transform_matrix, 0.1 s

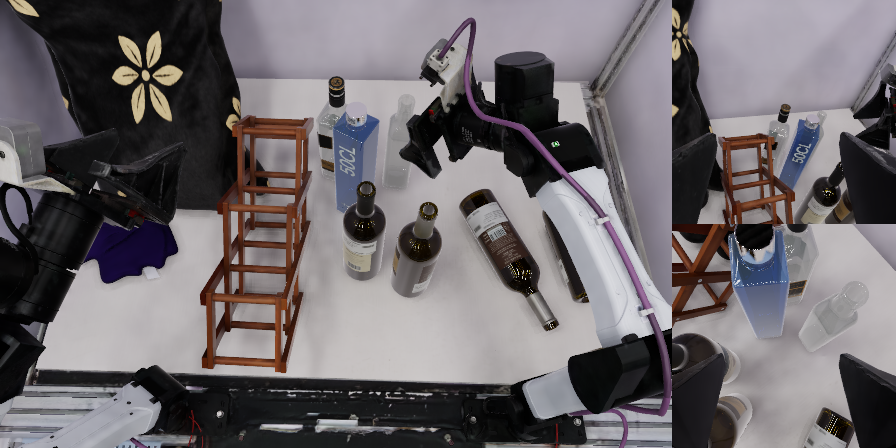R 375 -112 322, 55 68 -48, 79 -61 4, 84. L 202 215 529, 93 -32 16, -35 -91 22, 84. Camera -120 -7 981, 45 3 -89, 2 -100 -2
right matrix: 0.265 0.790 0.554 0.375 0.397 -0.612 0.684 -0.112 0.879 0.039 -0.475 0.322; gripper: 0.084
left matrix: -0.076 -0.350 0.934 0.202 0.267 -0.909 -0.319 0.215 0.961 0.225 0.163 0.529; gripper: 0.084

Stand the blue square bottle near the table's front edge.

right matrix: 0.263 0.836 0.482 0.377 0.416 -0.549 0.725 -0.090 0.870 0.010 -0.492 0.306
